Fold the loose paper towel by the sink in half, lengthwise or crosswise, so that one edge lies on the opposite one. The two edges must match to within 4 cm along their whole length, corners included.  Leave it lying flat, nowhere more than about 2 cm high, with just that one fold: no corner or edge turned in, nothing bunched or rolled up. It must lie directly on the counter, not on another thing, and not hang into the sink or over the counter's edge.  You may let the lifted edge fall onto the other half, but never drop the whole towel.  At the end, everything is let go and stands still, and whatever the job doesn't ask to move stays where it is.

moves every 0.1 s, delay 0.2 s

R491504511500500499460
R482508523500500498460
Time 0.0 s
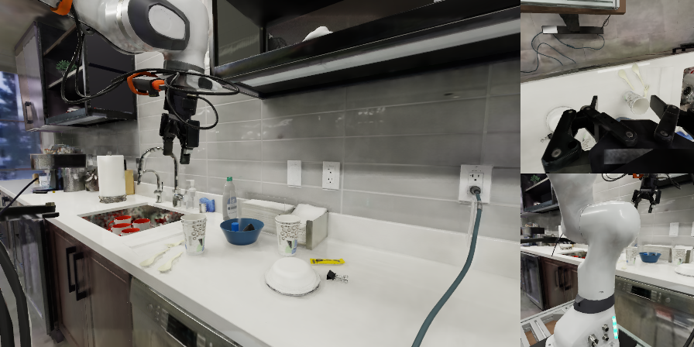C507 R448512392483598514431479569089e388452287

R474512534501500497460
R477511531501500497464
R476512532501501498474
R476512533502501498484
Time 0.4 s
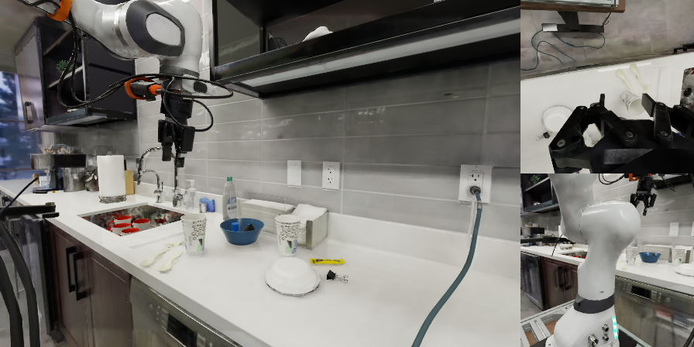C507 R443515399486598513429481567057e389451289

R473513537502501497493
R477511530502501498500
R475512531502501498500
R475513533502502498500
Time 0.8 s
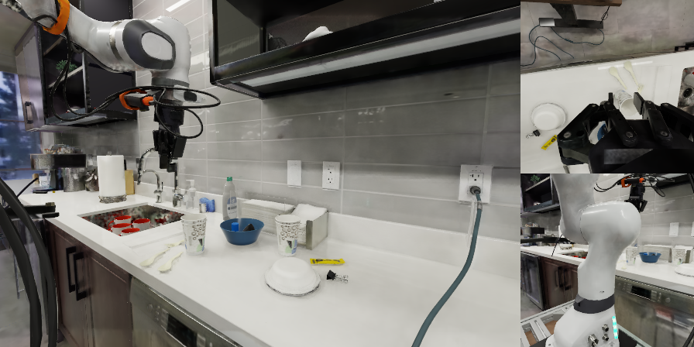C507 R436518408489599513427483567041e389451292

R473514537502502498500
R477512531
R478512532502501498500
R478512534502501498500
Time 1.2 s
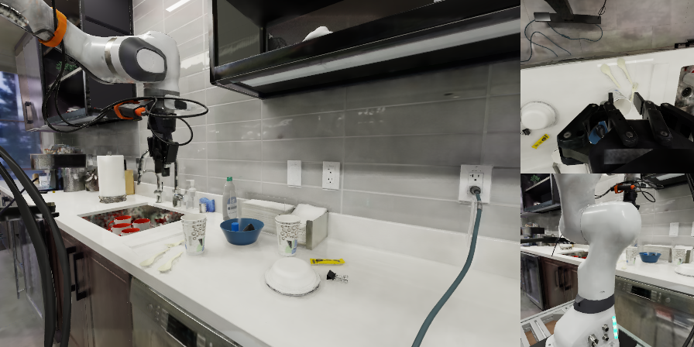C507 R429522416492599514427485566041e390450296

R475513538502501497500
R480509532
R480511533501501497500
R481512536501501496500
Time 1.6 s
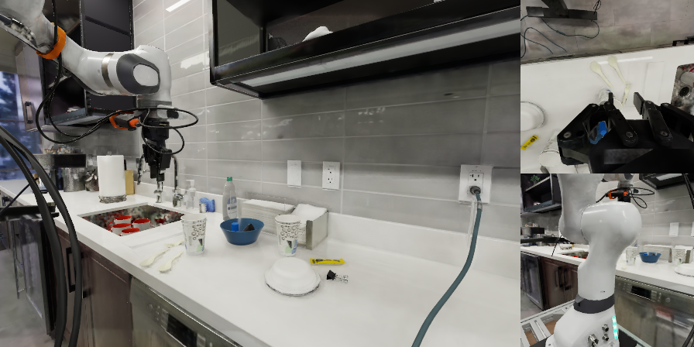C507 R421527425494599515426485566041e392450300

R479514539501500495500
R482511533500500496500
R481513534500500496500
R481514537501501496500
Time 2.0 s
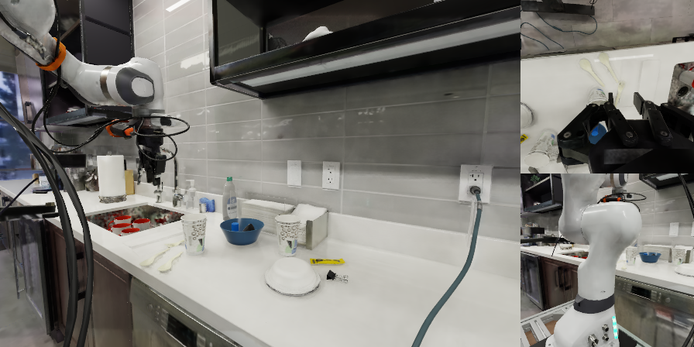C507 R415531433497599516425487565041e394449306

R479517540501501496500
R482514534501501497500
R482515535501501497500
R481516537502500497500
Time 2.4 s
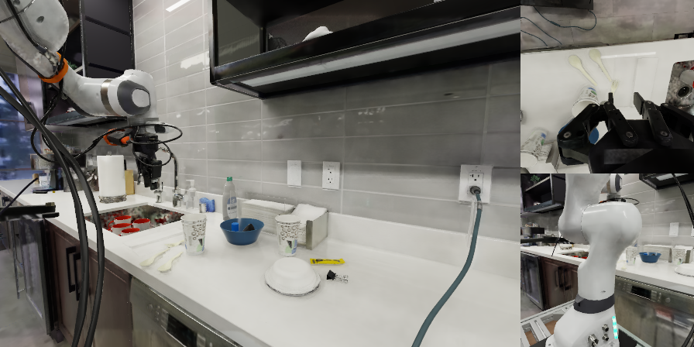C507 R409536442501599516425490565041e397450314

R478519540502500496500
R481516533
R481518534
R481519536501501497500
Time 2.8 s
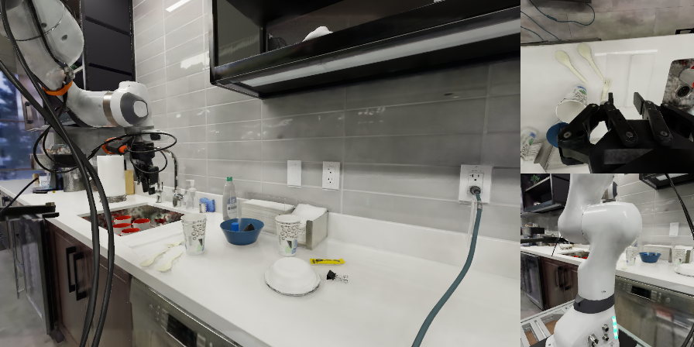C507 R403542450504599517424492564041e401451322

R479521540502501497500
R481517534
R480519535501500498500
R481520536501500497500
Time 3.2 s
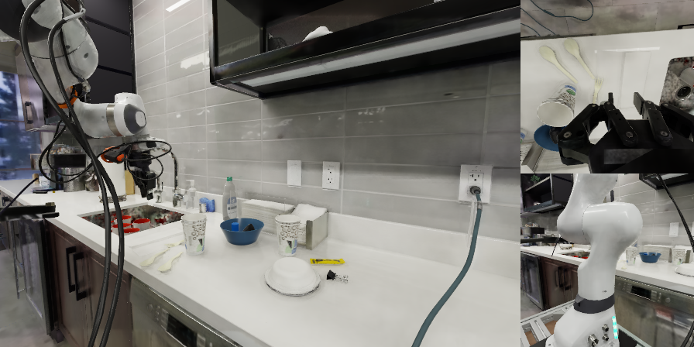C507 R397549459507598517423494564041e405454332

R479523540502500497500
R482519534
R482521535502501498500
R483521537502501497500
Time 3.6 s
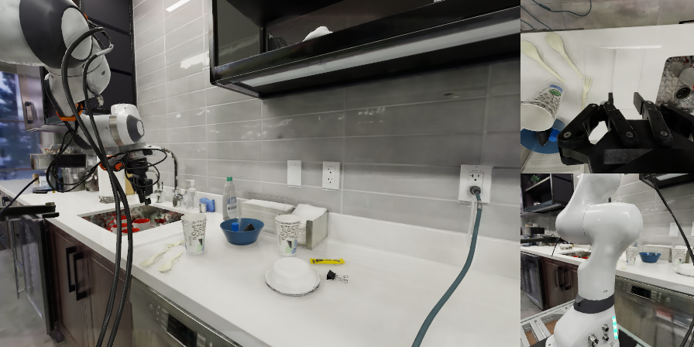C507 R392555467509598518422496563041e407459341

R482523539502501496500
R484520533501501497500
R486519530501501497500
R490515527501501497500
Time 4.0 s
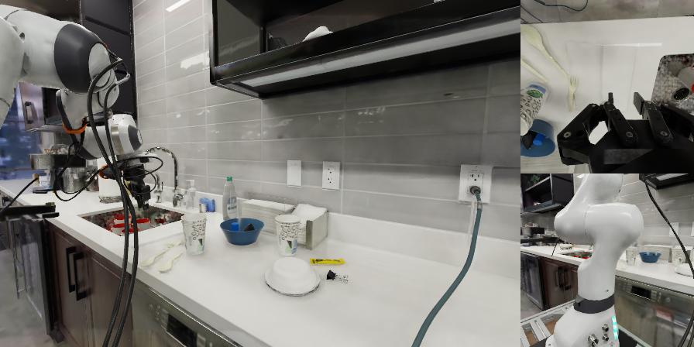C507 R386562475512598519422497562041e408465351

R493512524501502497500
R494509521501502497500
R496507518500502497500
R497505515500502497500
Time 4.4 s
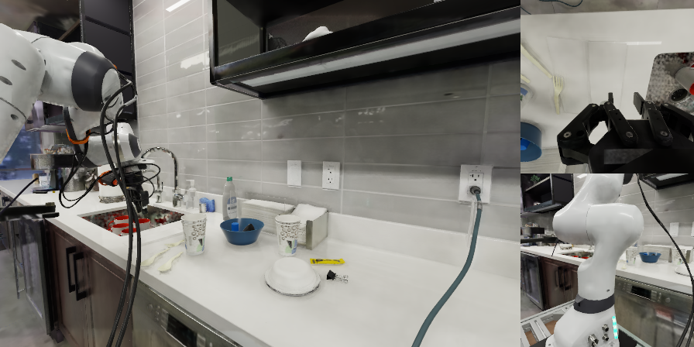C507 R382568481512597520422497562041e407470357

R499504513500502497500
R499503511500501497500
R500503511500501497500
R499503510500501497500
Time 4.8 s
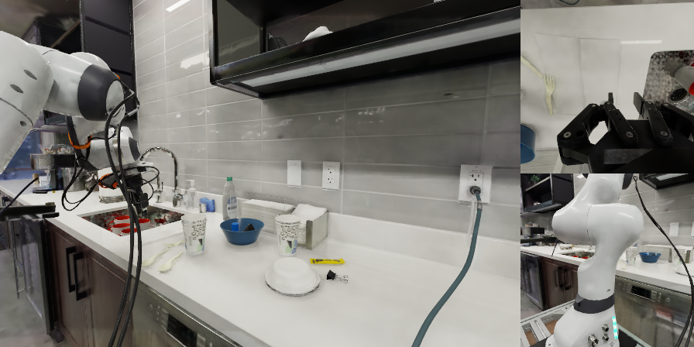C507 R380570484513597520421498562041e406473361

R500502509500502497500
R502501507500502497500
R503499505500502497500
R504498504500502497500
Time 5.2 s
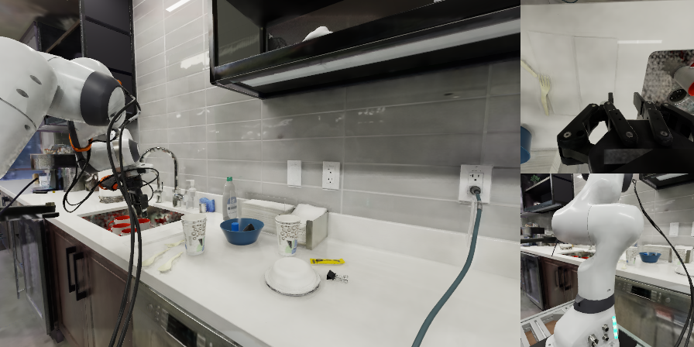C507 R379571486514597520421498562041e406475363

R504497503500502497500
R504497502500502497500
R503497502
R501498501
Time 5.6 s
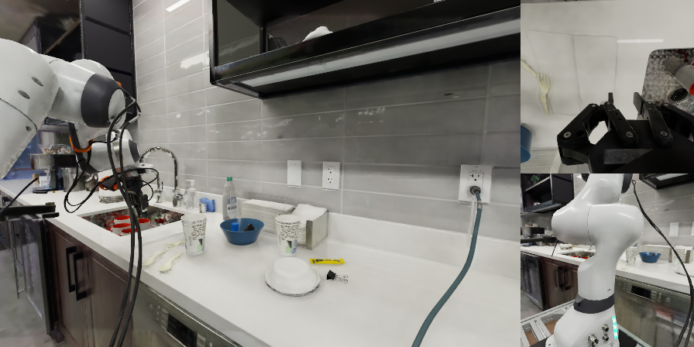C507 R380571486515597520422500562041e405475363

R501500501
hold
hold
hold
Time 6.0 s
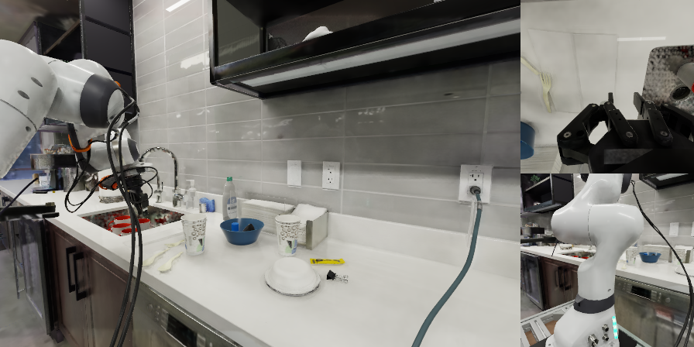C507 R380571487517597520422501563041e404476363

hold
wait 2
R500514498
R500529497
R500537496500501501500
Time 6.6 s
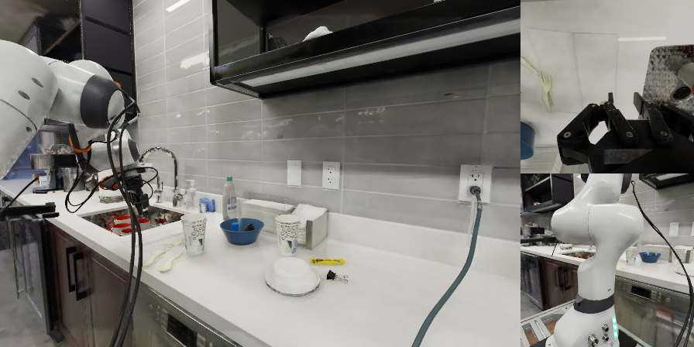C507 R380571487517597520422501563041e404476364

R499541496
R499537496
R499531496502501501500
R499524496
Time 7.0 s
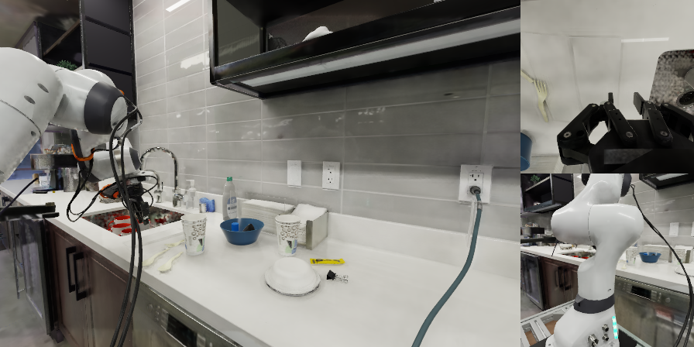C507 R381582486517597518423502564041e405479366

R499519496
R499514496
R499510496
R499508497
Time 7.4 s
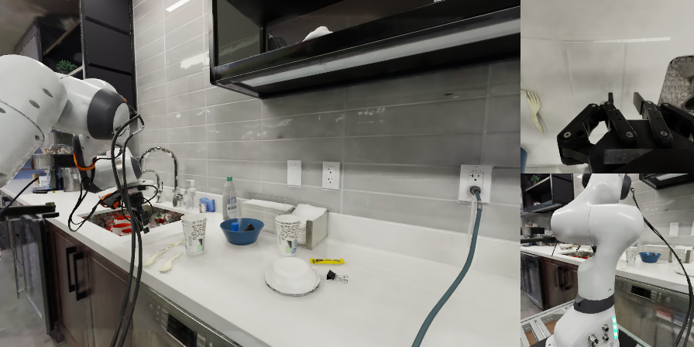C507 R381589485517597518424502565041e405481368

R499509497
R499510497
R498511498
R498510498
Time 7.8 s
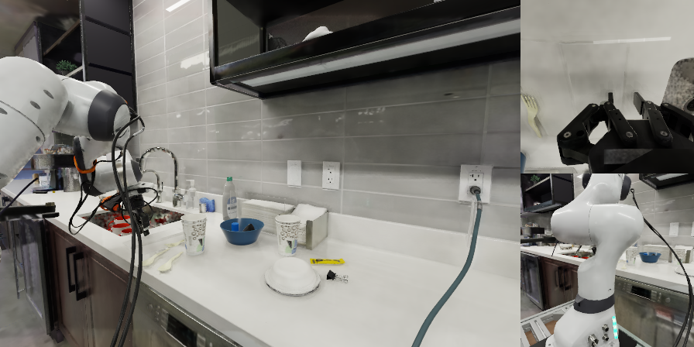C507 R381591485518597518424502565041e405482369

R498507498
R498504498
R499504498
R499504497
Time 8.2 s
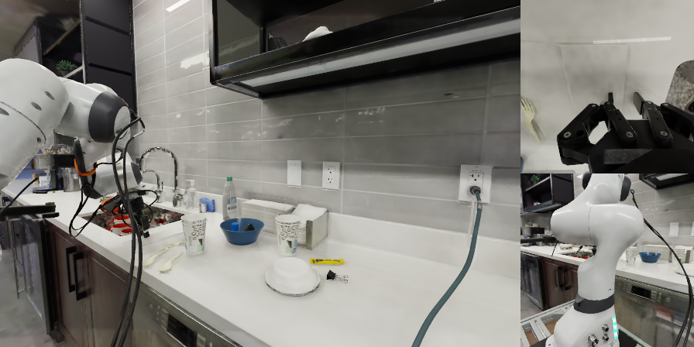C507 R381593485518597518424502565041e404483369

R499504497
R499503495
R500503495
R500504495
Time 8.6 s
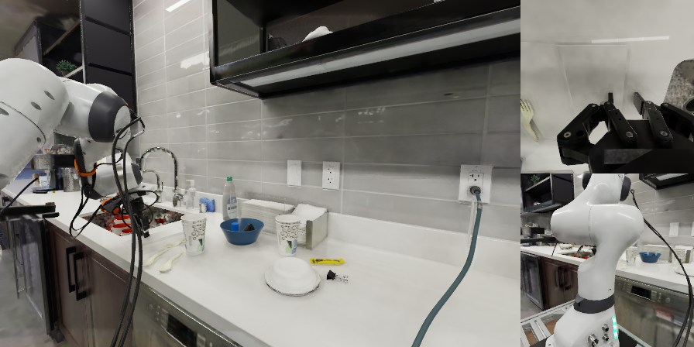C507 R381593486517597520424500565041e405482369

R500504495
R500504495
R500504495
R500504495
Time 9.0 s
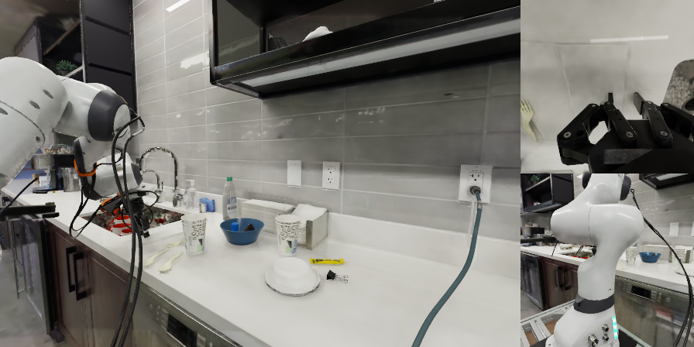C507 R381593486517596521423499564041e405482369

R500504495
R500504495499501500460
R500504495499501500460
R499504495498501500463
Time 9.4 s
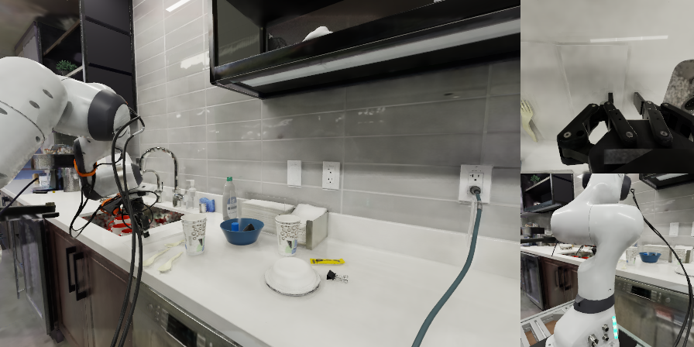C507 R381593486517596521424499564038e405482369

R498505497498500500473
R498505497498500500482
R500505498498500500492
R500505498498500500492
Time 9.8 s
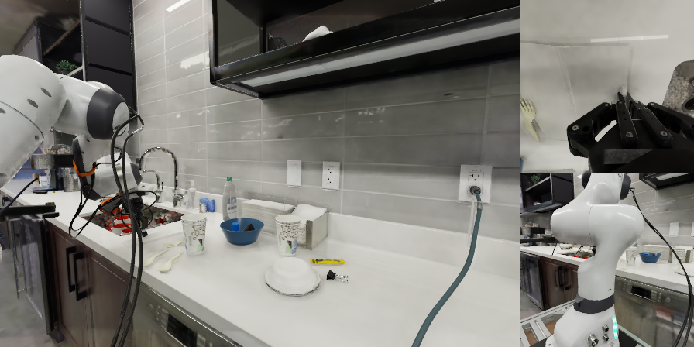C507 R381592485517596521424499565009e404481368

R500505498498500500492
R500505498
R500505498
R500505498
R500505498
R493494503500500502492
R487483509502500504492
R482471513504500507492
R479459516506501510492
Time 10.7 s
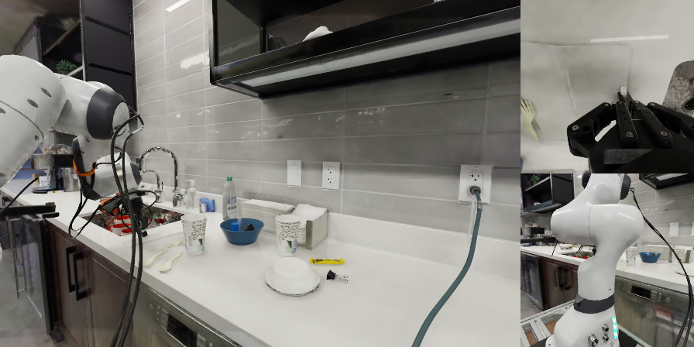C507 R380592485517596521424499564009e404481368

R481448516508501513492
R486441516510501514492
R493453510508500511492
R499467503504499507492
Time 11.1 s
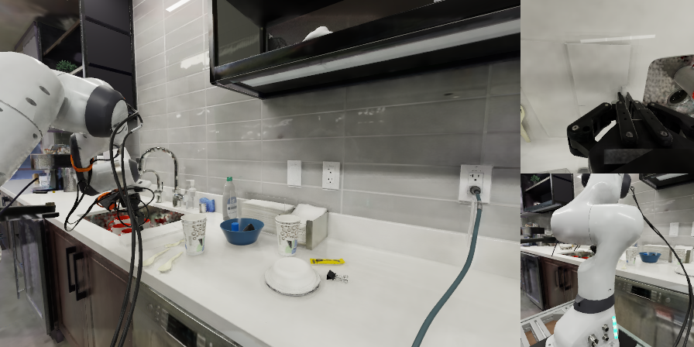C507 R373583490507595529425486565009e405479367

R500480499501498504492
R498486499500498503492
R498487500500497503492
R498486500500497502492
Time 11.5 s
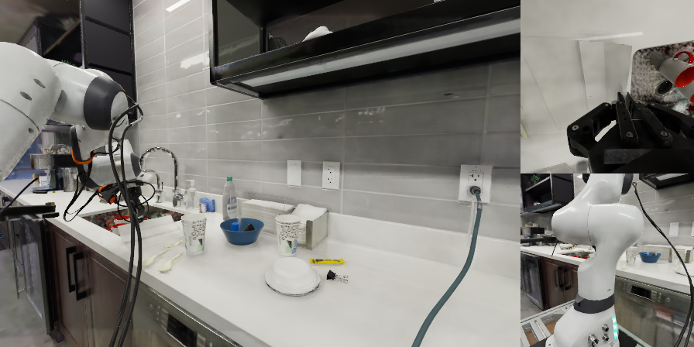C507 R374579491504595532427481565009e406476364

R500487500
R501490500
R501495499
R501499498
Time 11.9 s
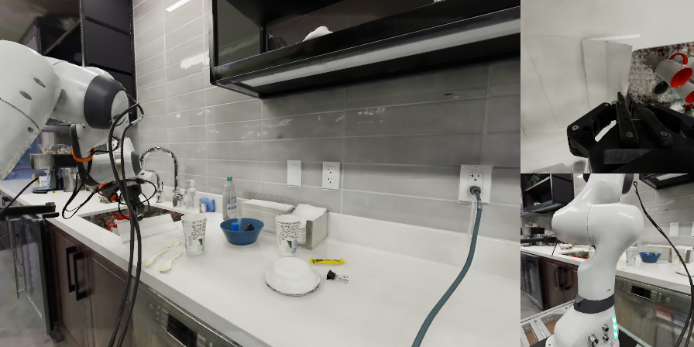C507 R373576491501594533425479563009e407476364

R501502498
R501502498
hold
hold
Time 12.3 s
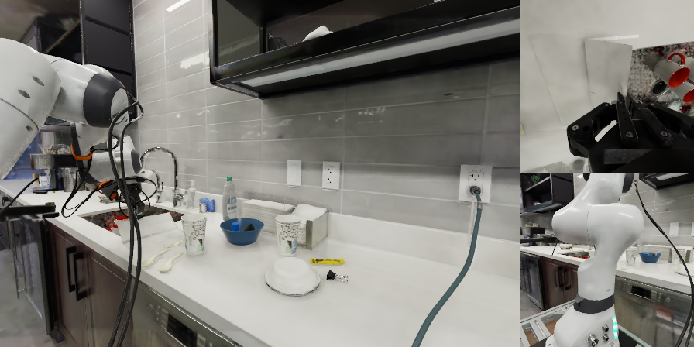C507 R373575491501594533425479563009e407475363

hold
hold
hold
hold
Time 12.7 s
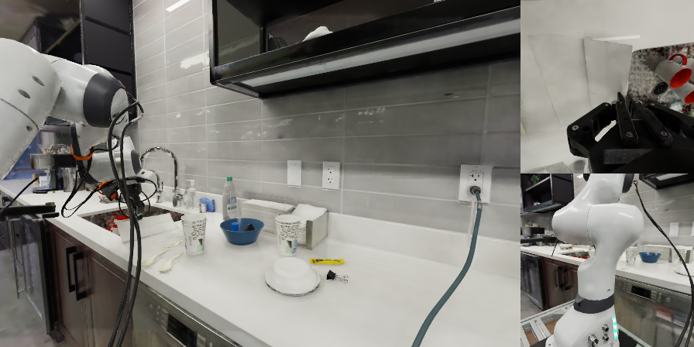C507 R373575491502595532425480563009e408475362

R506489496505501506492
R513479490509501512492
R525480480512500514492
R536485470513500513492
R530493471510500509492
R528503468508500506492
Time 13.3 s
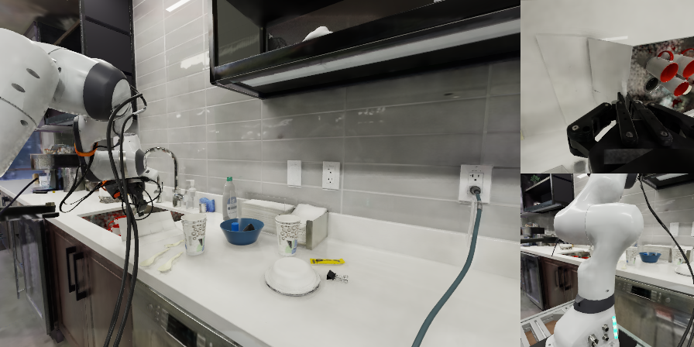C507 R378570489490591541429464561009e412471357

R525509468507500505492
R519509474505500504492
R523512474504500503492
R526512474504500503492
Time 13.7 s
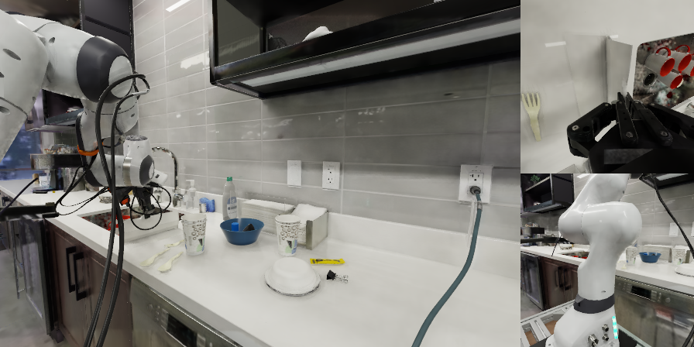C507 R387573480484588546432457559009e418466350

R522509479504500502492
R524512479504500501492
R522512481504500501492
R520512483504500500492
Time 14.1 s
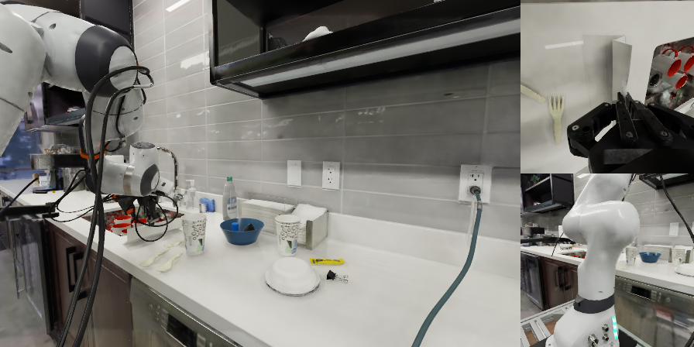C507 R395578473482587546433455559009e422465346

R513506489503500500492
R510506493503500500492
R506505495503500501492
R506508495
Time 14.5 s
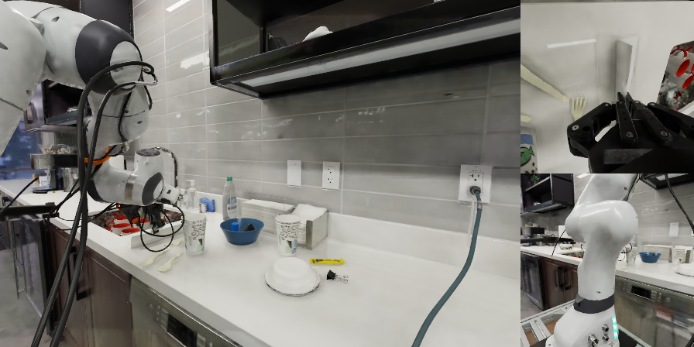C507 R401582468483587547432455558009e425464345

R506509495
R504507499503501501492
R503506501503501501492
R503505503503500501492
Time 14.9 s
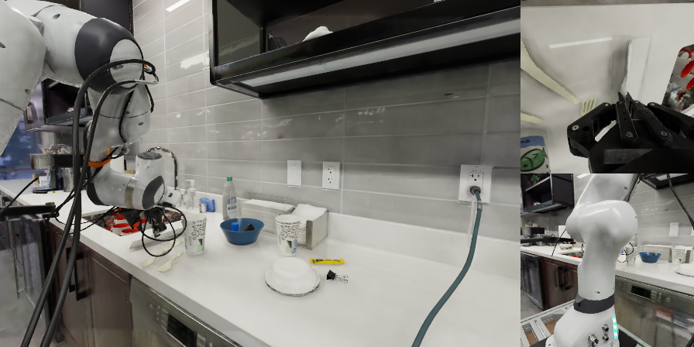C507 R403585464483587546432455558009e426464344

R504506504504500501492
R505505504504500501492
R504504506504500501492
R503502507503500501492
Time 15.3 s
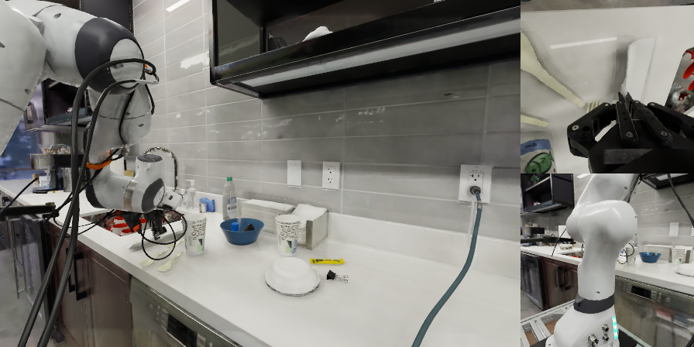C507 R404587463483587546432456558009e427464344

R501501508503501501492
R501500508504501501492
R500499508504501501492
R500499508503500501492
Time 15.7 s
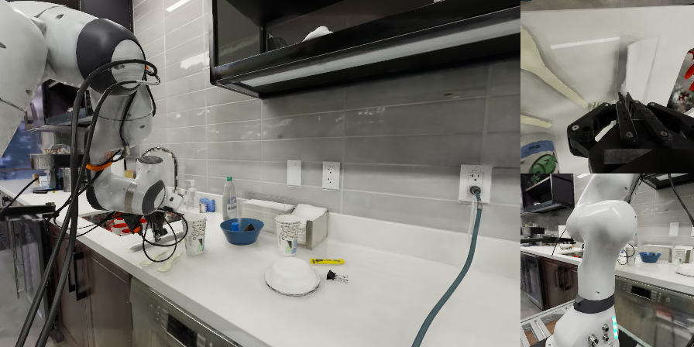C507 R404587462483587546432455558009e427465344

R499500507
R499501506
R499500505
R500500505
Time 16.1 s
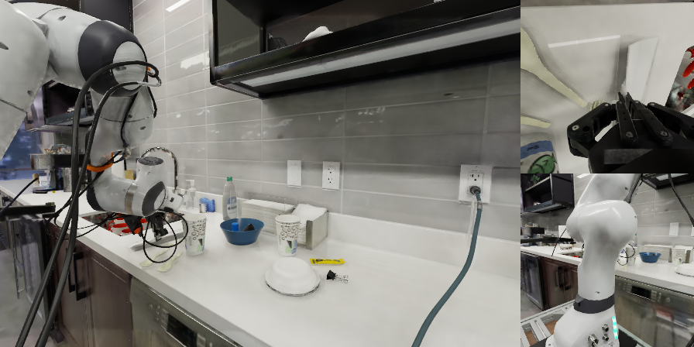C507 R404587463482586548433454558009e428465344

R499499504
R499499503
hold
hold
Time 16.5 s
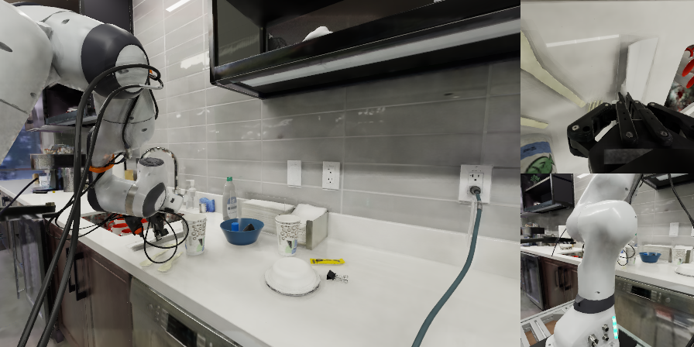C507 R404587464482585549433453557009e428466345

hold
hold
hold
R501500499500500500522
R501500499500500500522
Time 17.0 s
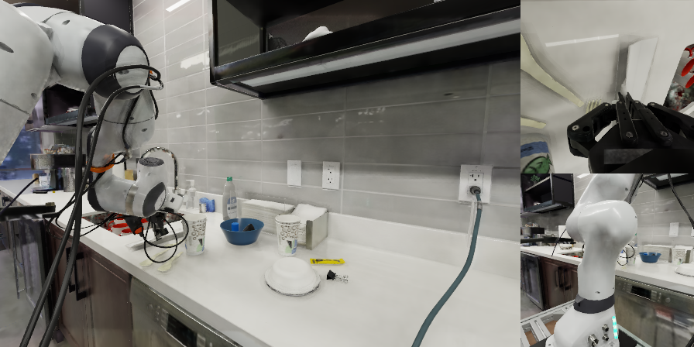C507 R404587465482585549433453557009e428466345

R501500499500500500521
R501500499500500500518
R501500499500501500509
hold
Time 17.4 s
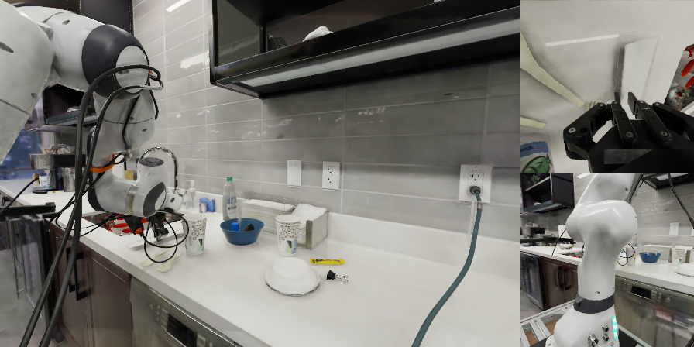C507 R404587465482585549432453557030e428466345

hold
hold
hold
hold
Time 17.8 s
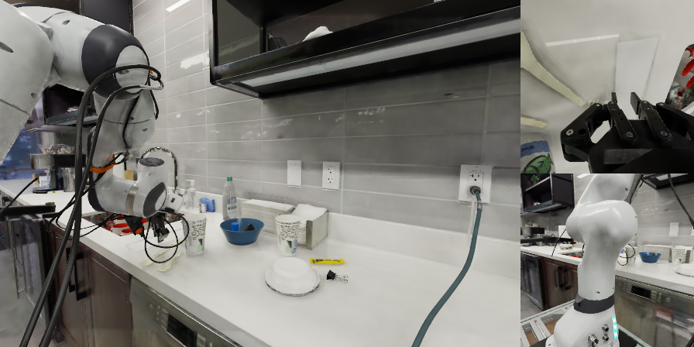C507 R404587464482585549433453557030e428466345

hold
hold
R499480499497500497520
R500460499495500494520
R495445503490500488517
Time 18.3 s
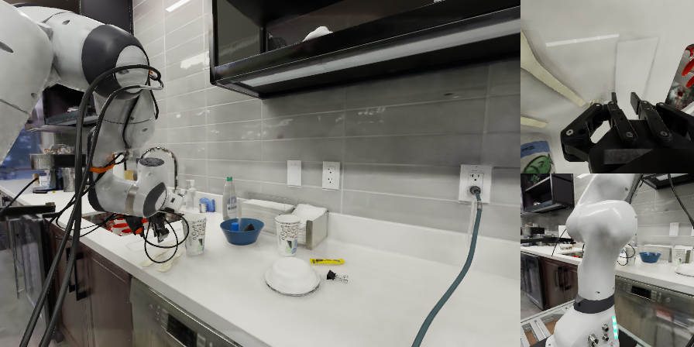C507 R404587465482585549433453557033e427465344

R491435506487501484508
R483434511485501482500
R477436516485501481500
R485456512490501487500
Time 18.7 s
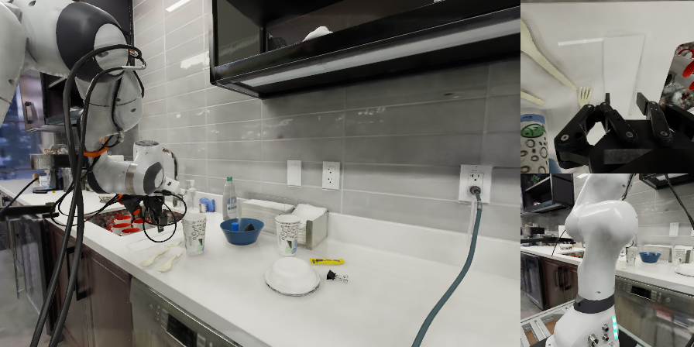C507 R401572467493592539427468561051e419460341

R494477508494501493500
R504495503496501497500
R508504500497501499500
R505505500
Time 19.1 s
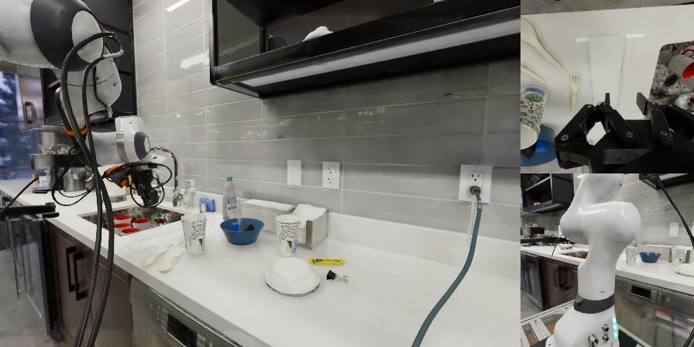C507 R396560470503594533425481563051e412458339

R501504501
R499502501
R498500502
R498499501
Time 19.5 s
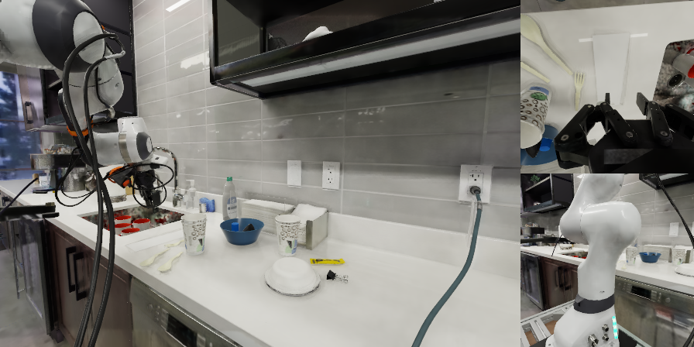C507 R398562470504595531425482564051e412458340

hold
hold
hold
hold
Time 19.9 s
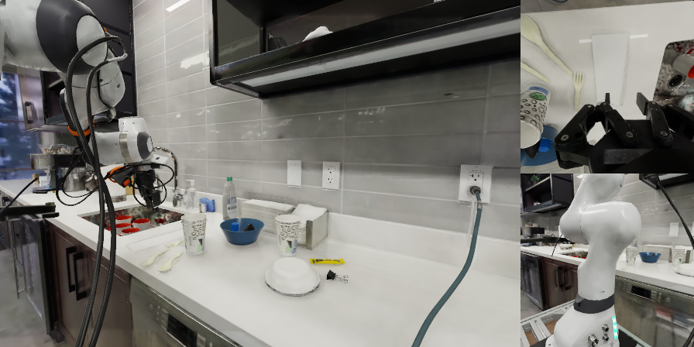C507 R398561470504595531425482564051e412459340

hold
hold
hold
hold
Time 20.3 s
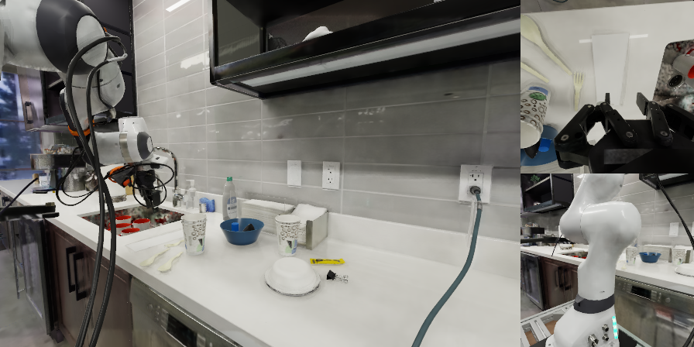C507 R398561470504595531425482564051e412459340

hold
hold
hold
hold
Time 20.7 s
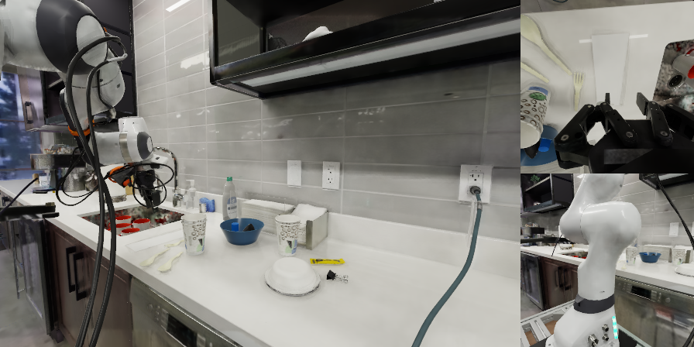C507 R397561470504595531425482564051e412459340

hold
hold
hold
hold
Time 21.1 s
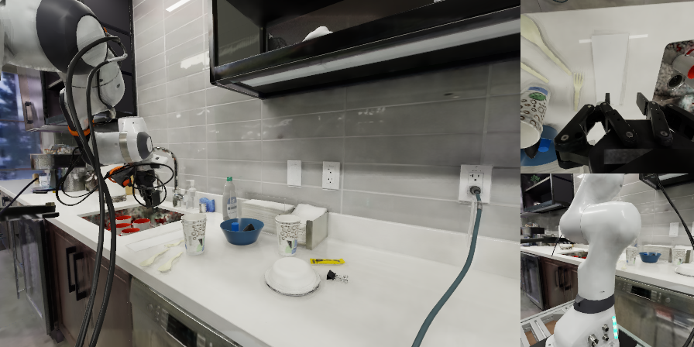C507 R397561470504595531425482564051e412459340

done
